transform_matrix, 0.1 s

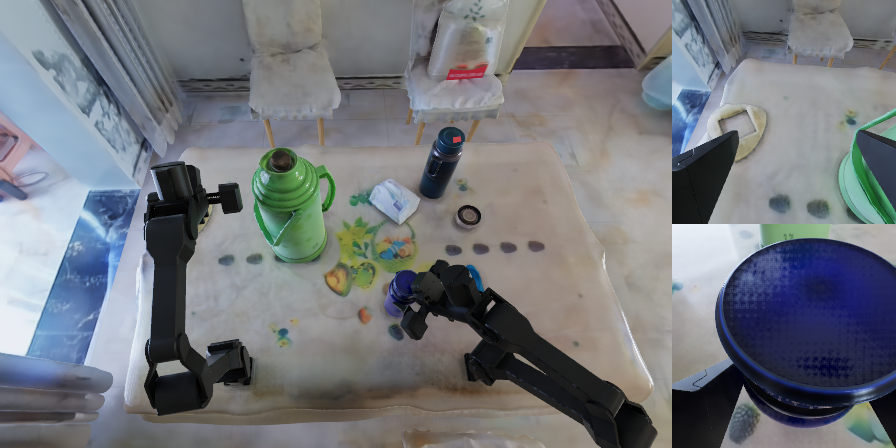R 160 -114 130, 44 63 -65, 82 -57 0, 70. L 352 354 286, 75 13 -65, 14 -99 -3, 86. Camera -105 45 976, 47 1 -88, -1 -100 -1
right matrix: 0.371 0.819 0.438 0.160 0.528 -0.574 0.625 -0.114 0.763 -0.001 -0.646 0.130; gripper: 0.070
left matrix: 0.647 0.144 0.749 0.352 0.070 -0.989 0.130 0.354 0.760 -0.032 -0.650 0.286; gripper: 0.086

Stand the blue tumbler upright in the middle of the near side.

right matrix: 0.372 0.818 0.439 0.160 0.526 -0.575 0.626 -0.114 0.765 -0.002 -0.644 0.125; gripper: 0.062
left matrix: 0.647 0.146 0.749 0.352 0.071 -0.989 0.131 0.354 0.759 -0.032 -0.650 0.286
